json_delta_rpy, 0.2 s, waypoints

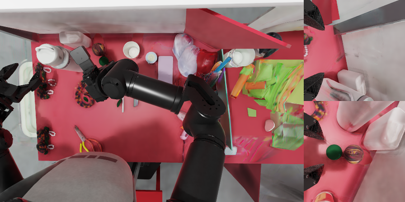R 372 42 59, 35 18 -92, 46 -89 0, 56. L 375 334 125, 78 -22 -58, -27 -96 0, 92. Camera 296 -203 848, -10 4 -99, -1 -100 -4

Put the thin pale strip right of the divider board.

{"right": {"position": {"x": -31.6, "y": -7.9, "z": 15.9}, "rotation": {"roll": -0.6, "pitch": 3.6, "yaw": -5.0}, "grip": 0.52}}
